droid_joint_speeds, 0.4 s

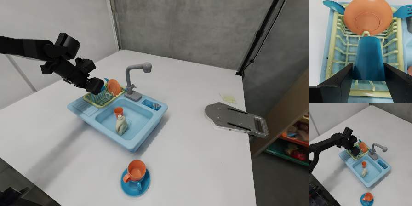R joints 12 143 117 -35 9 15, 588 100 154, 51 -5 -86, -9 -100 0, 36. Camera 268 -337 485, 69 31 -66, 41 -91 1

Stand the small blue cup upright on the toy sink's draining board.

[0.05, -0.24, -0.44, 0.31, 0.10, -1.16, 0.65]
